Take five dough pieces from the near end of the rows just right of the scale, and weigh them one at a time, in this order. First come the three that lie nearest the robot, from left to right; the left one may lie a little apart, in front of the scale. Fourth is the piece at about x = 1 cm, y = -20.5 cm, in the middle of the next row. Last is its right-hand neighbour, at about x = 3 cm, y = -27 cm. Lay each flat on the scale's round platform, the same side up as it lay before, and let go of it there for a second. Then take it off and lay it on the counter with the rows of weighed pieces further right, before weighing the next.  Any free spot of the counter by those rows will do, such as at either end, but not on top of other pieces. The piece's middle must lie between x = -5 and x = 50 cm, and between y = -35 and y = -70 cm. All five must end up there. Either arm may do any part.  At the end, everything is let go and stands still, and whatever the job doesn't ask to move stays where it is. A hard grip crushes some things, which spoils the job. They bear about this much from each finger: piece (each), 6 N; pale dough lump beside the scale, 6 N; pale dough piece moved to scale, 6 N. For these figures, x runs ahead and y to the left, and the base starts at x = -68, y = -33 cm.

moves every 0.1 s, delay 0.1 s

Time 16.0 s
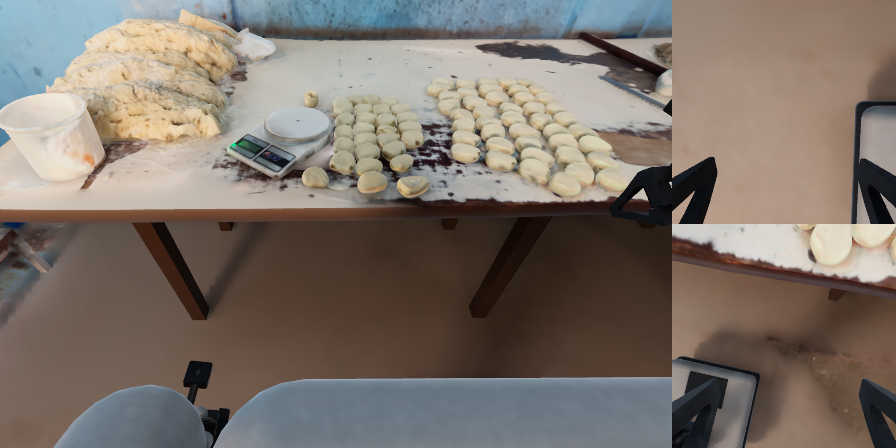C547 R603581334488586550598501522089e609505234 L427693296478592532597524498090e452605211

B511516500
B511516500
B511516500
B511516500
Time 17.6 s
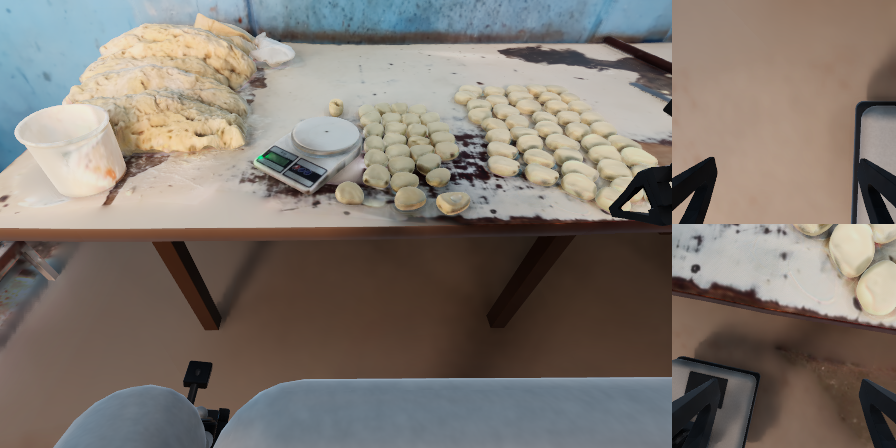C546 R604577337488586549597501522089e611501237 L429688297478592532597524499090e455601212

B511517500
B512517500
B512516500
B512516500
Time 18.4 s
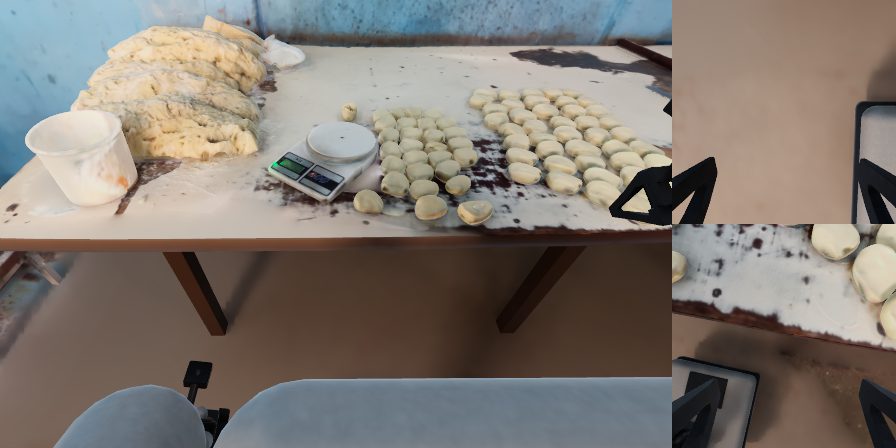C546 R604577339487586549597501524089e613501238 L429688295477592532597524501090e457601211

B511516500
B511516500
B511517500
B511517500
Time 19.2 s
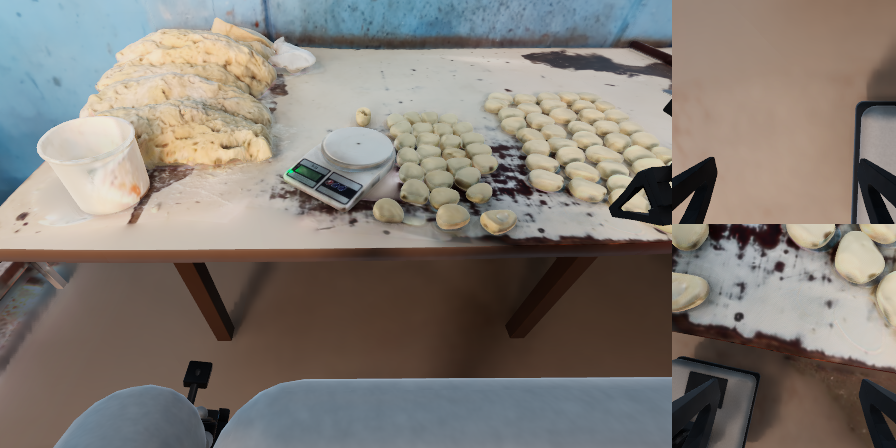C546 R606578336488586549597501522089e613502235 L431690296478592532597524499090e457602212

B511516500
B511516500
B511516500
B511516500
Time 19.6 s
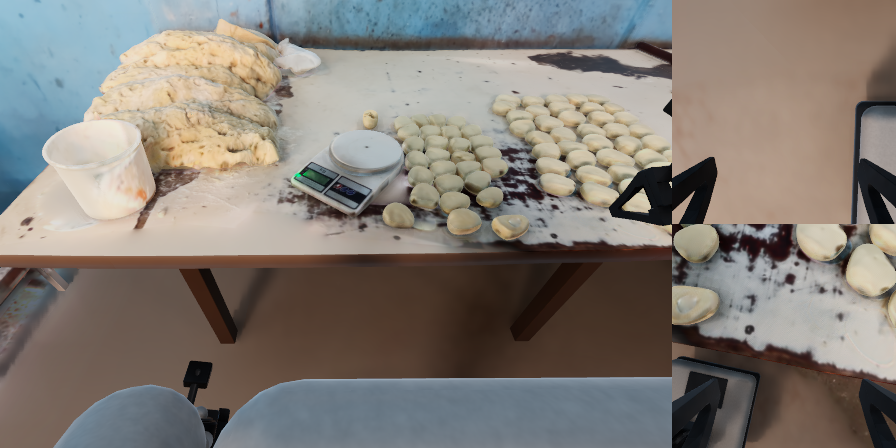C546 R605578335488586549597501523089e612501235 L430689295478592532597524499090e456601210

B511516500
B511516500
B511516500
B511517500
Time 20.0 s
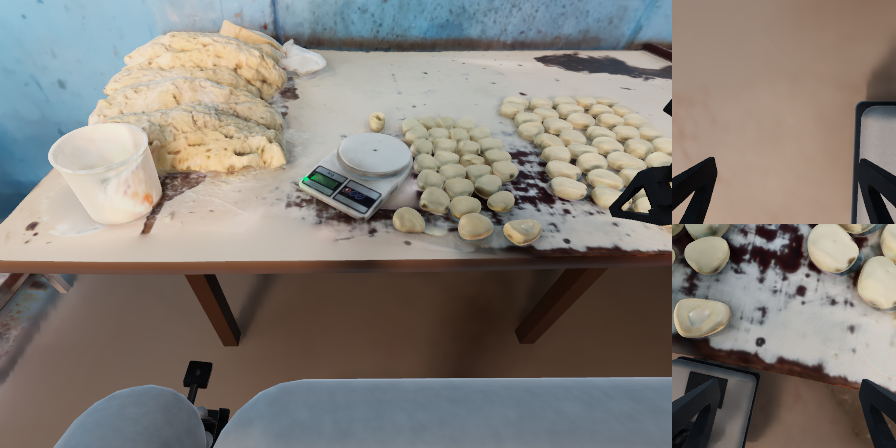C546 R603578336487586549597501523089e611502236 L428689295478592532597524499090e455602211

B511517500
B512517500
B512516500
B512516500
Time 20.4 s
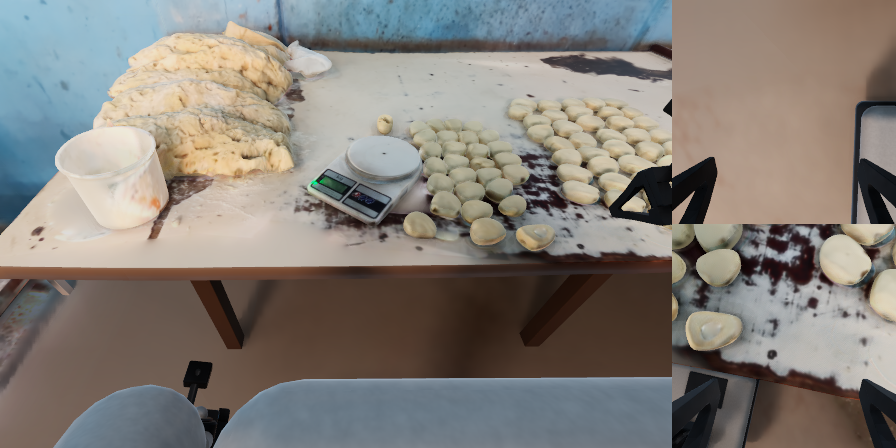C546 R603578337487586549597501523089e611502236 L428689295478592532597524500090e454602211

B511516500
B511516500
B511516500
B511516500
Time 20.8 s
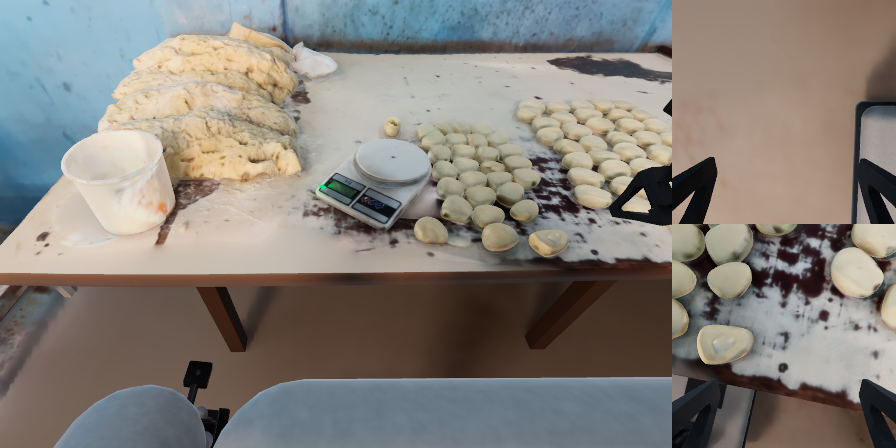C546 R605577335487586549597501523089e613501235 L430688294478592532597524499090e457601210

B511516500
B511517500
B511517500
B511517500
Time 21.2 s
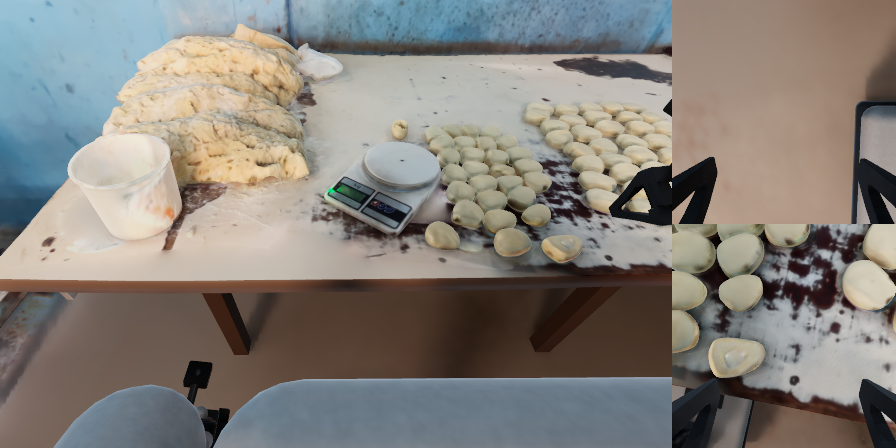C545 R604578335488586549597501523089e611501234 L429689294478592532597524499090e455601210

B512516500
B512516500
B512516500
B508512500
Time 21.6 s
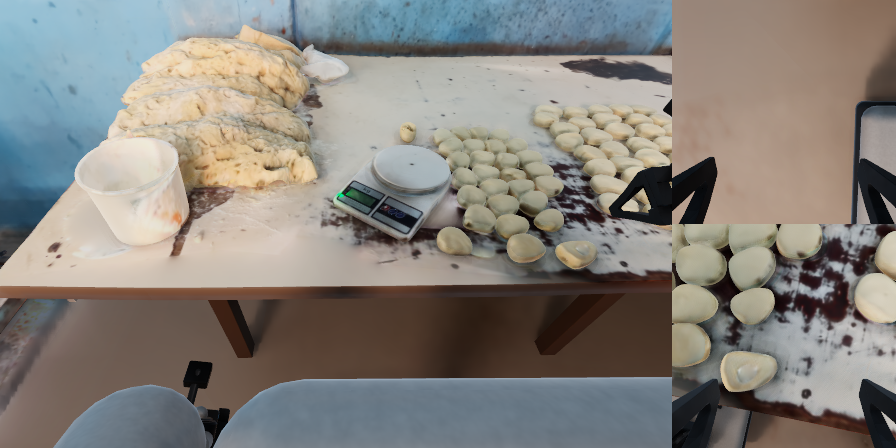C546 R603579335488586549598501522089e610503234 L428690295478592532597524498090e453603211

B505508500
B503504500
hold
hold
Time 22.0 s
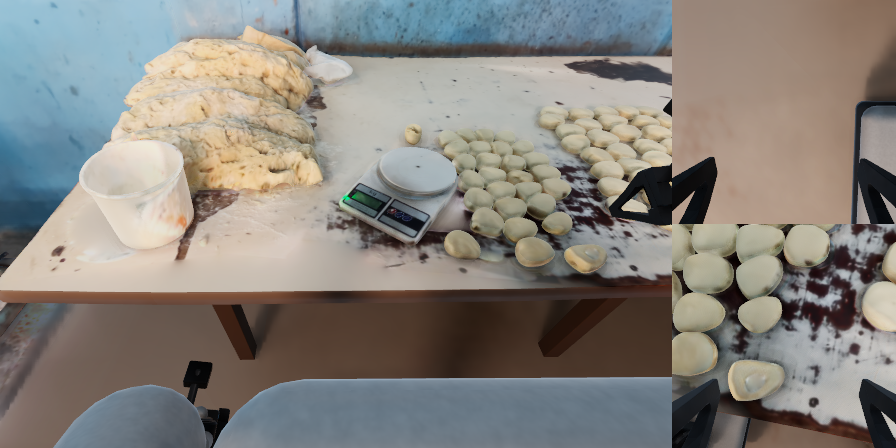C546 R602576334488586550598501522089e608499233 L426687295478592532597524498090e451599210

hold
R500492500e500492500 L500492500e500493500
R500485500e500485500 L500485500e500486500
R501479500e500480500 L501480501e500480501
R502478499e500479499 L501478501e500479501
R501478500e500479500 L500478500e500479500
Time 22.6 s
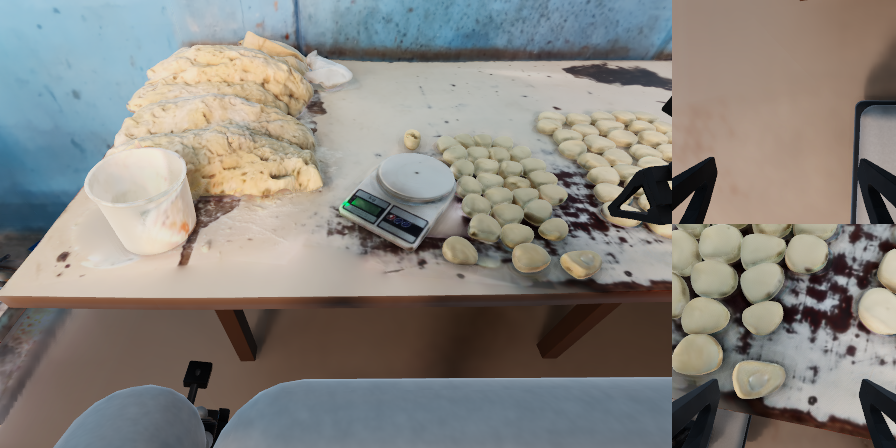C546 R606579335488586549597501522089e612503234 L430691295478592532597524498090e456603211

R501478500e500479500 L500478500e500479500
R501479499e500478500 L500478501e500479501
R500479499e500478500 L501478501e500478501
R501479499e500478500 L501478501e500478501
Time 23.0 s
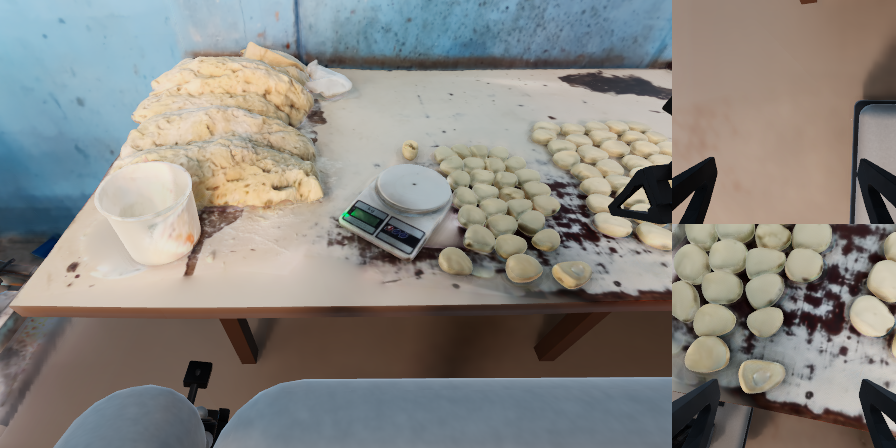C546 R599575334487586549597501523089e607499234 L424686293478592532597524499090e451599209

R501478500e500479500 L500478500e500479500
R501478500e500479500 L500478500e500479500
R501479499e500479500 L500478501e500479501
R500479499e500479500 L501478501e500479501
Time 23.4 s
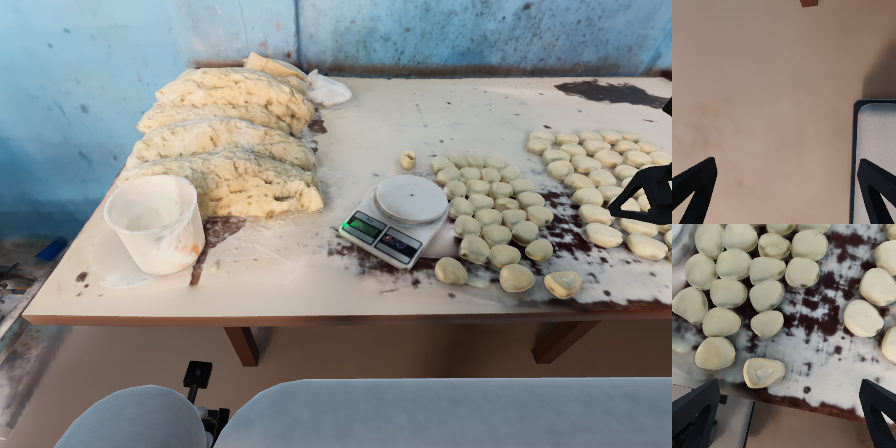C546 R607581337488586549597501523089e614505237 L432692297478592532597524499090e458605212

R500478500e500479500 L500478501e500478500
R500478500e500478500 L500478501e500479500
R501483499e500482500 L500482501e500483500
R501490499e500490500 L500489500e500490500
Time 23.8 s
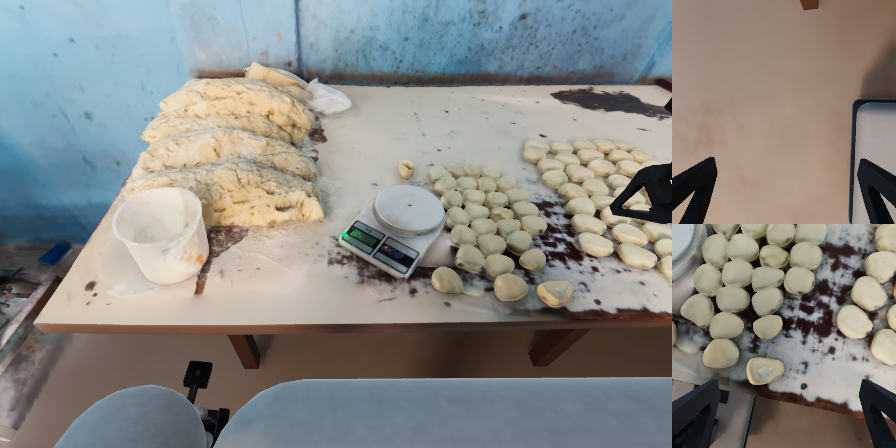C546 R604575335488586550597500522089e610500234 L429687295478592532597524498090e454600211

R502499497e500496500 L501495500e501495501
R501504496e500499500 L500497500e501497501
R501502498e500499500 L500498500e501497501
Re500499499 Le501497501
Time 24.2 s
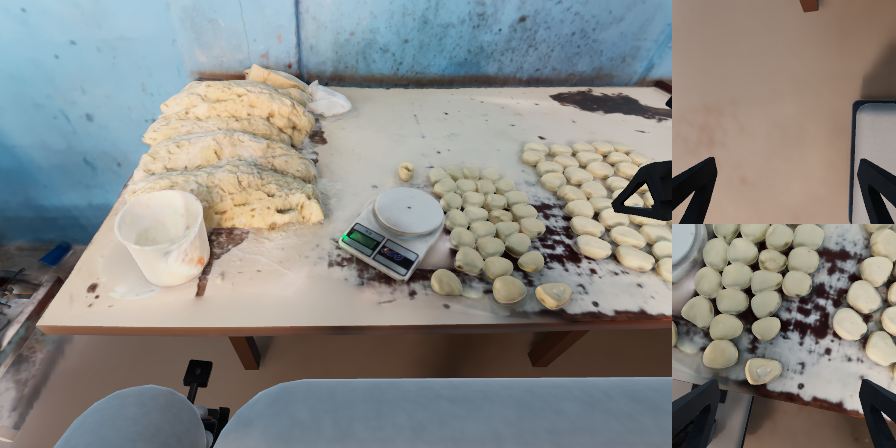C546 R607579334488586550597499525089e615503233 L432691290477592532597524500090e459604206

R500501498
hold
hold
hold
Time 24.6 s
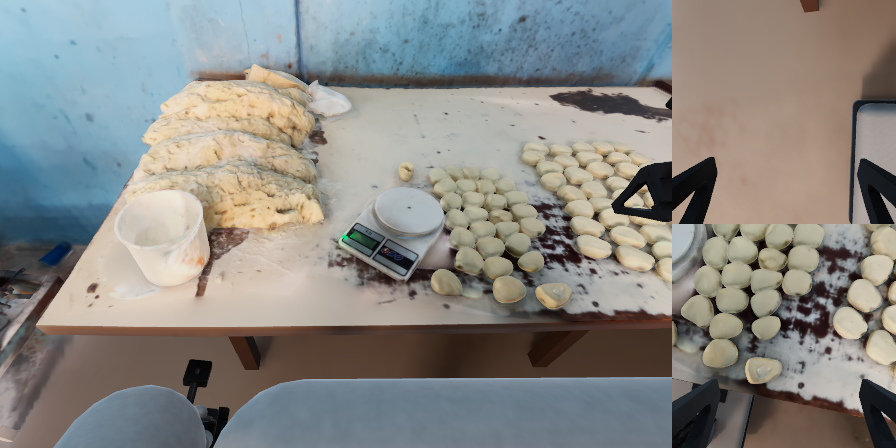C546 R607579333488586550597500524089e615503233 L431691290477592532597524500090e459604206

R490506500499498500474
R480513501499496500474
R467524501497492499486
R457532501496488498500
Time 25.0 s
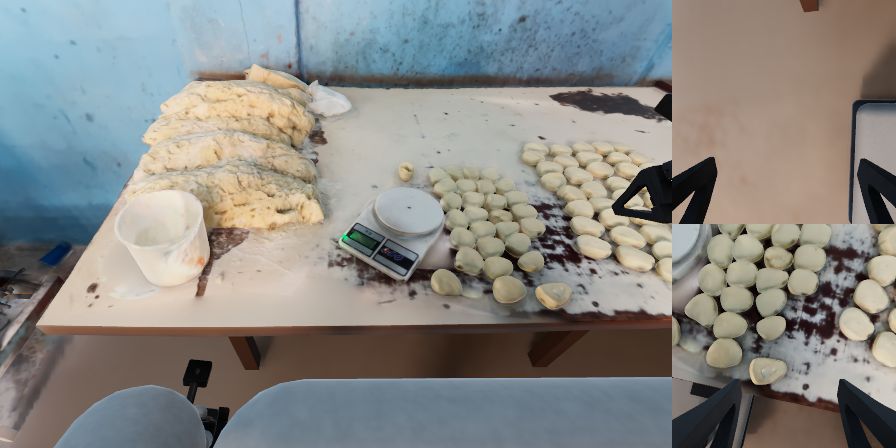C546 R603582333487586548596499527061e615504235 L431691290477592532597524500090e459604206

R450536502495483498500
R447538502495481498500
R445539502494479497500
R444540500493478497500
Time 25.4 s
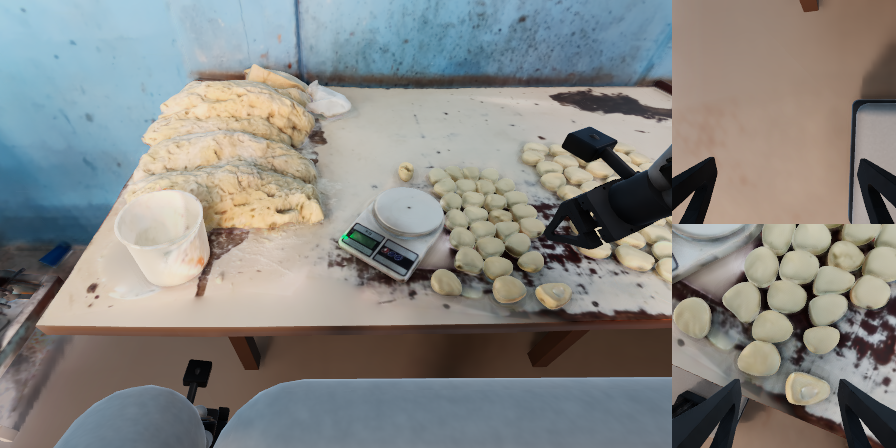C546 R584595334480590539588498548061e618511247 L431691290477592532597524500090e459604206

R445539501494479497500
R446538502495481497500
R452534502496485498500
R456530501496487499500
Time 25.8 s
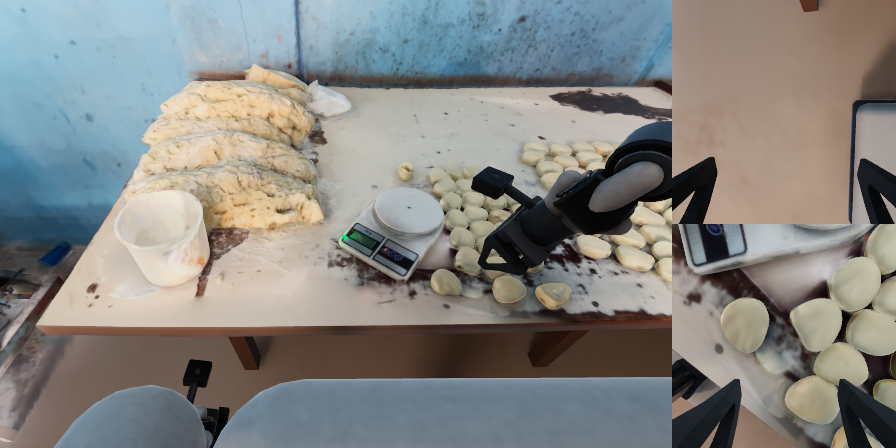C546 R563611334475593526572500570061e618523264 L431691290477592532597524500090e459604206

R467523501497491499500e488519529
R475518501499494499500e489514522
R487507502
R494499504
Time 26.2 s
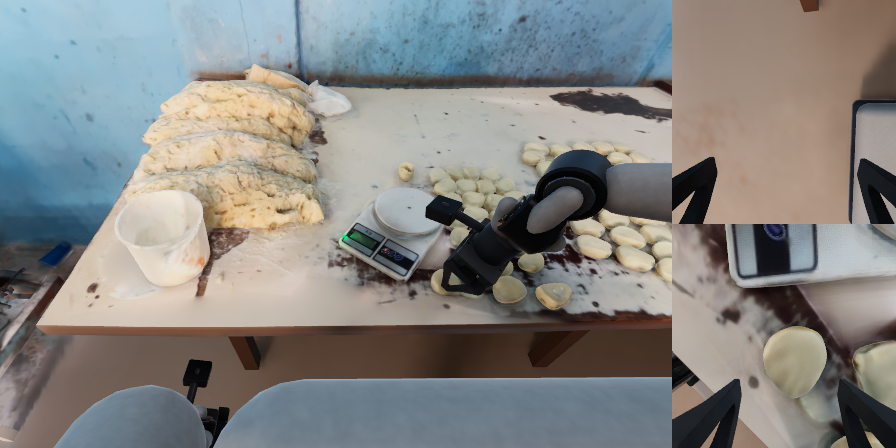C546 R551621331474595517564503577061e615532274 L431691290477592532597524500090e459604206

R500499503
R500499503
R500499503
R501499503
R501499503
R501499502
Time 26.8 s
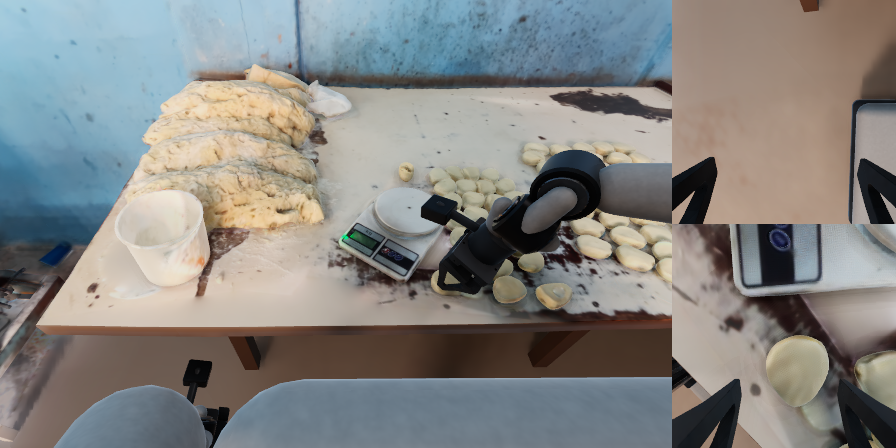C546 R550621332474595518563502578061e614532275 L431691290477592532597524500090e459604206

hold
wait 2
R500504502
R500509503500499500500
R499513502
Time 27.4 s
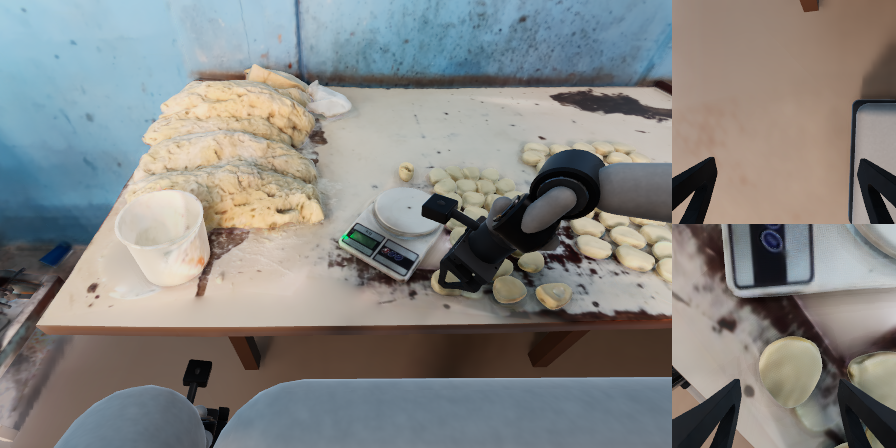C546 R551621333475595520563500578061e614533276 L431691290477592532597524500090e459604206

R497516500
R497515497
R497514496
R497511496
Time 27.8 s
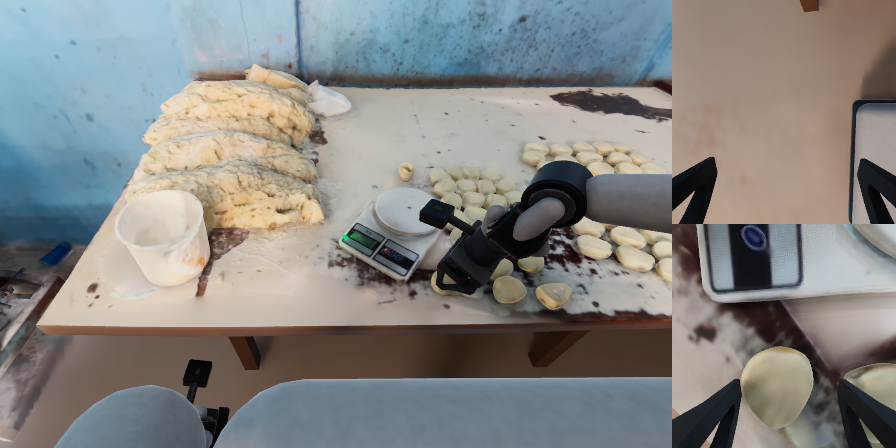C546 R552626335476595521563499578061e613536277 L431691290477592532597524500090e459604206

R498509497
R498505497498499501486
R499503497498499500486
R499502497499499500493
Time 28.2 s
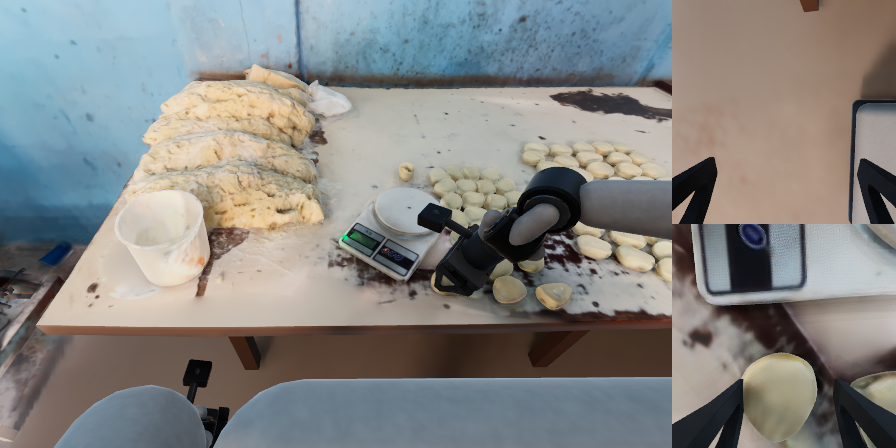C546 R551628335475595520562500578051e613537278 L431691290477592532597524500090e459604206

R501502498
R501501498
R501501497
R501501498499500500493
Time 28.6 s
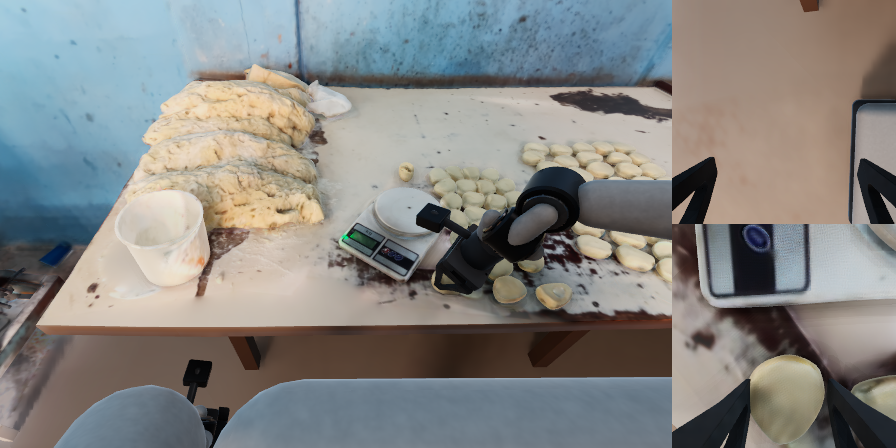C546 R551628335474595520562500578047e613537278 L431691290477592532597524500090e459604206

R500501498500500500493
hold
R500501498
R499501498
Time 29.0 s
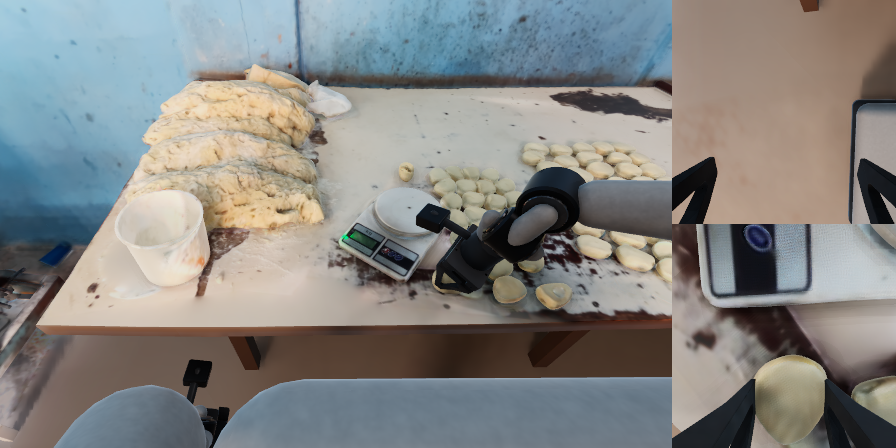C546 R550628335474595520562500579041e613537278 L431691290477592532597524500090e459604206

hold
R500494498
R500488498
R500478500
R501471502
R500463510501502500500
R499460514501505500500
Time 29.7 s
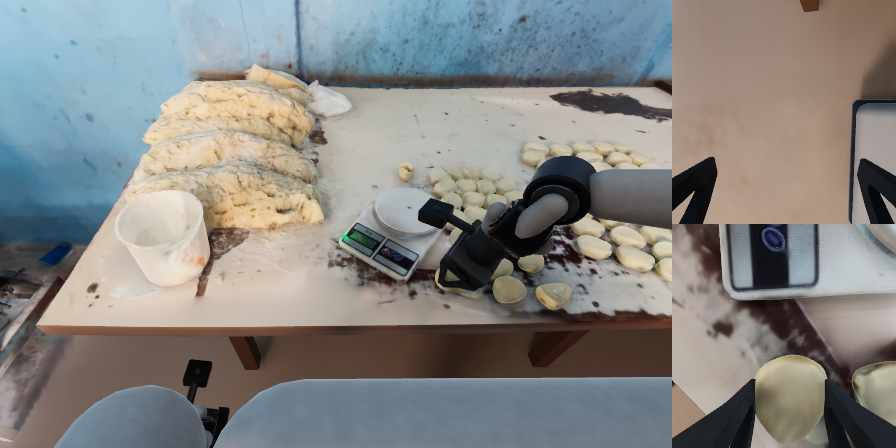C546 R551623333475595518562502578041e613534277 L431691290477592532597524500090e459604206

R491469538502507500500
R485484555502509500500
R478495564502510501500
R475501559501510501500e463515541
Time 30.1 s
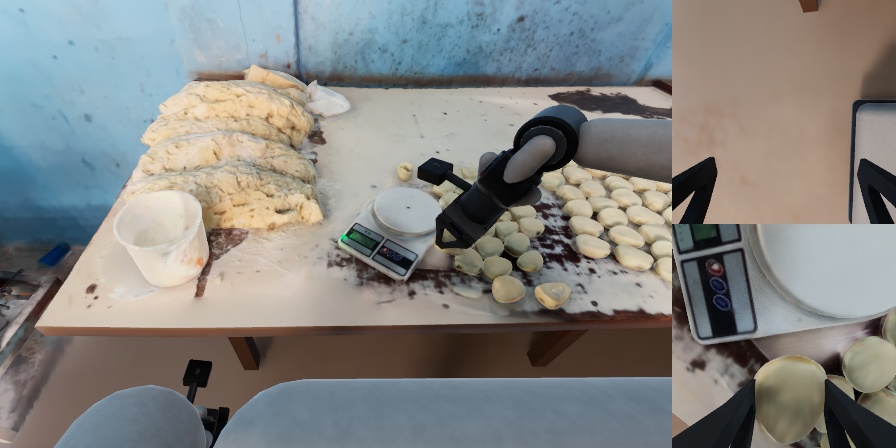C546 R549614349478595522571500570041e608534284 L431691290477592532597524500090e459604206

R477502553501508501500e462510536
R479497549501506501500
R481495537501504501500
R484494530501502502500
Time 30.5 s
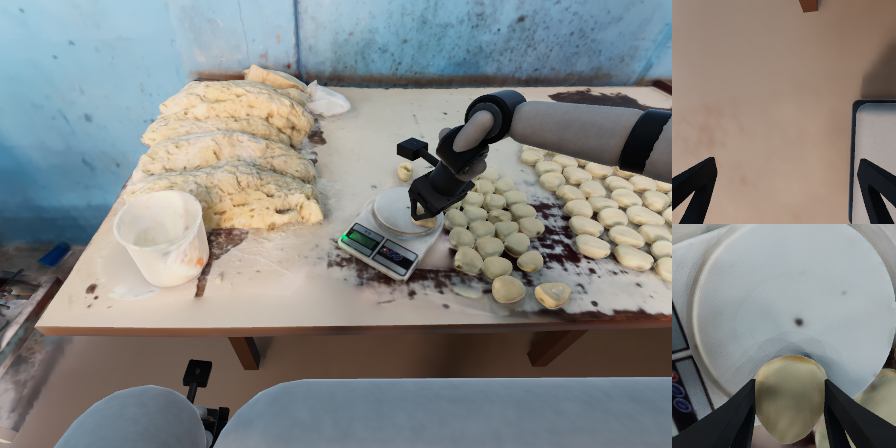C546 R543617368481595524579500561041e595539297 L431691290477592532597524500090e459604206

R490496514
R495494507
R496493503
R497493503
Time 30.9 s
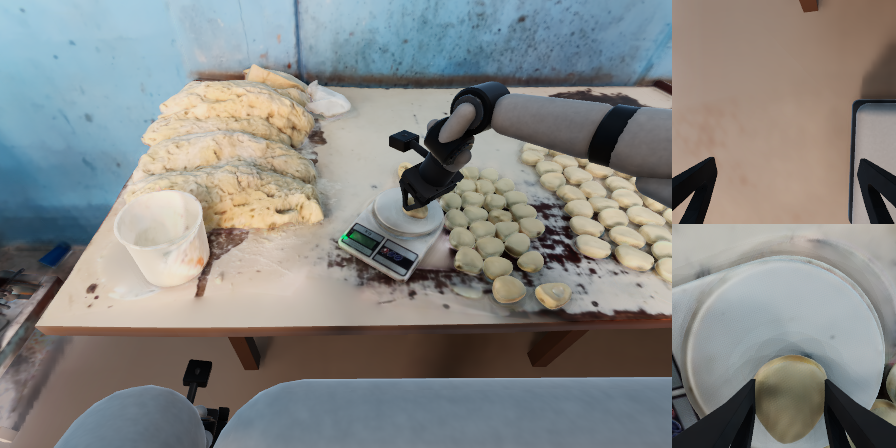C546 R540618373481595524580501560041e590541300 L431691290477592532597524500090e459604206

R497493503
R498493503
R498494503
R498496502
R499498501
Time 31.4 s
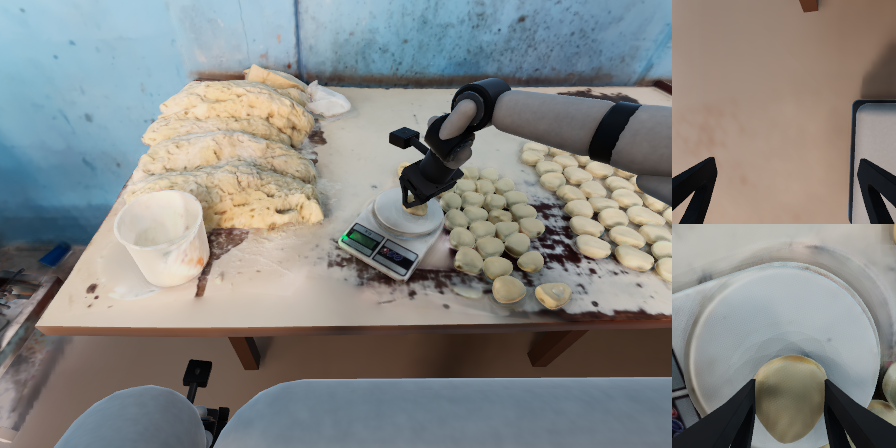C546 R540616374481595524580501560041e590541300 L431691290477592532597524500090e459604206

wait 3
R500503500
R500507500
R500509500
R500510500
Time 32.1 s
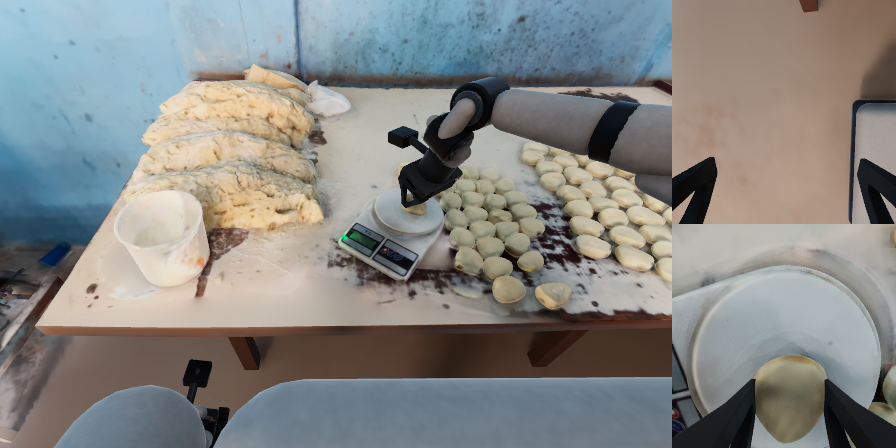C546 R540616374480595525580501560041e589541300 L431691290477592532597524500090e459604206

R501510499
R500509499
R501505499500501499526
R500504499500501499526e499496500
